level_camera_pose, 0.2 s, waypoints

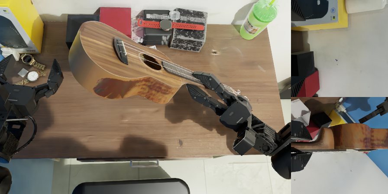R 175 665 266, -77 -3 63, 45 -73 52, 26. L -258 642 318, 8 27 96, 100 1 -8, 108. Camera 867, 5 95 30, 100 -6 0
R544666317423497563545427552026 L435660330508527596600501492108

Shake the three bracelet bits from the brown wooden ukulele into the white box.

R543668320420513559539437567000
